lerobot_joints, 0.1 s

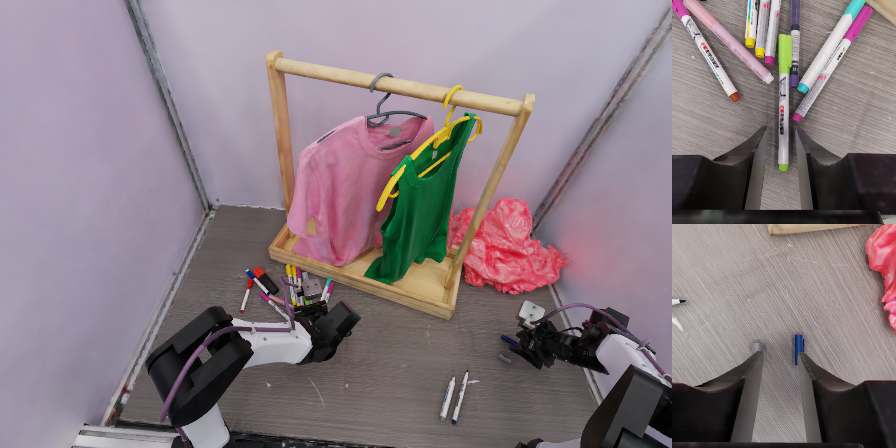R joints -35 83 46 -41 -50 -92, 280 -364 79, 53 56 -64, 82 -52 23, 32. L joints -46 96 45 -10 -45 -54, 304 139 32, 73 26 -63, 35 -94 2, 27. Camera -104 59 864, 68 4 -73, 7 -100 1
{"right_j1.pos": -35.0, "right_j2.pos": 83.3, "right_j3.pos": 46.1, "right_j4.pos": -41.1, "right_j5.pos": -49.8, "right_j6.pos": -92.0, "right_grip.pos": 35, "left_j1.pos": -45.8, "left_j2.pos": 96.4, "left_j3.pos": 44.6, "left_j4.pos": -9.9, "left_j5.pos": -45.1, "left_j6.pos": -54.4, "left_grip.pos": 30}

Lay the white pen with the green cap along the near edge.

{"right_j1.pos": -35.0, "right_j2.pos": 83.3, "right_j3.pos": 46.1, "right_j4.pos": -41.1, "right_j5.pos": -49.8, "right_j6.pos": -92.0, "right_grip.pos": 35, "left_j1.pos": -46.2, "left_j2.pos": 99.7, "left_j3.pos": 44.8, "left_j4.pos": -10.3, "left_j5.pos": -44.9, "left_j6.pos": -54.4, "left_grip.pos": 31}
